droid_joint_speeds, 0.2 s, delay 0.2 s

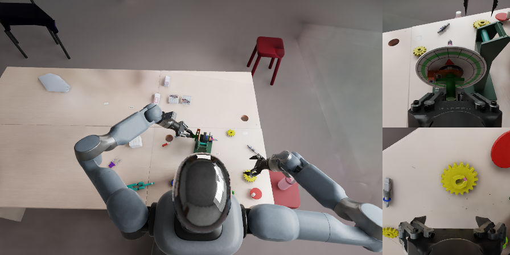R joints 42 -4 -100 115 -138 20 37, 351 -289 78, 27 48 -83, -88 47 -2, 94. L joints -16 -48 61 -80 -38 7 55, 513 17 117, -3 -70 -71, -98 17 -12, 18. Camera -116 27 1247, 52 0 -85, 2 -100 1

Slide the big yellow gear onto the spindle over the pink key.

[-0.80, -0.06, 0.66, 0.01, 0.04, -0.04, -0.08, 0.09, 0.00, 0.00, 0.00, 0.00, 0.00, 0.00, 0.00, 1.00]
